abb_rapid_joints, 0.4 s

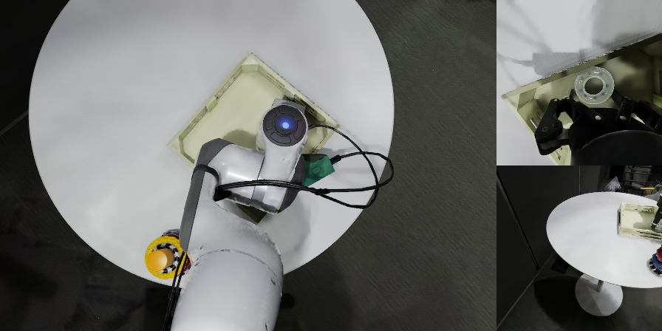R joints -6 43 -6 -103 6 145 -45, 629 -135 11, -1 -2 -100, -50 86 -1, 88. Camera 496 -78 963, 12 0 -99, 4 -100 0
MoveAbsJ [-5.9,42.9,-6.1,-103.3,5.9,145.5,-44.7], vmax, fine, tool0;
g_MoveTo 88.2;

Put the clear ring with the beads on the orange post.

MoveAbsJ [-5.9,42.9,-6.1,-103.4,5.9,145.5,-44.7], vmax, fine, tool0;
g_MoveTo 48.3;
